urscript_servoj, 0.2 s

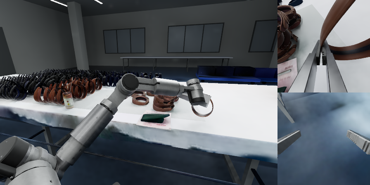R joints 112 -78 -86 -78 15 52 -9, 656 -397 -271, 75 -1 -66, 1 -100 3, 92. L joints -31 85 54 -52 -96 48 -57, 861 362 112, 74 29 -61, 22 -96 -19, 4. Torso joints 311. Base. Head 47 19. Camera 111 35 437, 64 70 -31, 73 -68 -2
servoj([1.9584, -1.3529, -1.5034, -1.3542, 0.2695, 0.9128, -0.1569]) # right
rq_move(0) # right
servoj([-0.5379, 1.4757, 0.9360, -0.9099, -1.6711, 0.8437, -0.9965]) # left
rq_move(245) # left
set_torso([0.311])
set_base([0.000, 0.000, 0.0000])
set_head([0.8161, 0.3329])

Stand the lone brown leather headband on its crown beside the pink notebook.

servoj([-0.4991, 1.4893, 0.9540, -0.9096, -1.6401, 0.8145, -1.0483]) # left
rq_move(255) # left
set_base([0.000, 0.000, -0.0009])
